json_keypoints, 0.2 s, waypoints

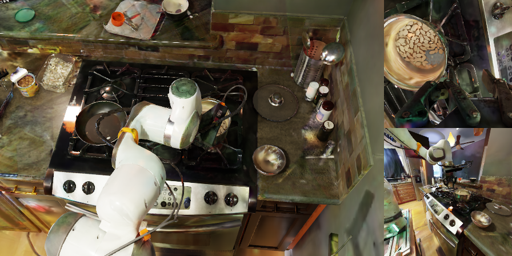R 481 -146 418, 15 -3 -99, -95 27 -16, 52. Camera -189 -244 1551, 53 8 -85, 13 -99 -1
{"arm": {"points": [462.3, -142.4, 536.3, 514.8, -155.4, 423.3, 446.8, -135.9, 412.2]}}

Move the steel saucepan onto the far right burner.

{"arm": {"points": [472.7, -155.9, 535.7, 528.2, -167.0, 424.1, 459.3, -152.5, 411.3]}}
